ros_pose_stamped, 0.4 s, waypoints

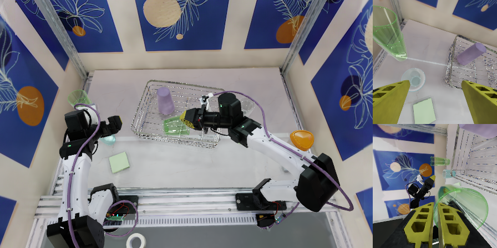R 246 8 273, 24 94 -25, -1 -25 -97, 5. L 281 320 202, 79 -10 -61, 7 -96 26, 92. Camera -191 -7 950, 52 0 -85, -2 -100 -1
right_pose: {position: {x: 0.2461, y: 0.0083, z: 0.2725}, orientation: {x: -0.787, y: 0.079, z: -0.090, w: 0.606}}
right_gripper: {position: 0.0050}
left_pose: {position: {x: 0.2812, y: 0.3201, z: 0.2024}, orientation: {x: 0.891, y: 0.091, z: 0.432, w: 0.102}}
left_gripper: {position: 0.0918}

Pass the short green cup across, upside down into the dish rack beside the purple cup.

right_pose: {position: {x: 0.2612, y: 0.0168, z: 0.2903}, orientation: {x: -0.728, y: 0.102, z: -0.098, w: 0.671}}
right_gripper: {position: 0.0000}
left_pose: {position: {x: 0.2652, y: 0.2240, z: 0.2587}, orientation: {x: 0.839, y: 0.135, z: 0.301, w: 0.433}}
left_gripper: {position: 0.0930}
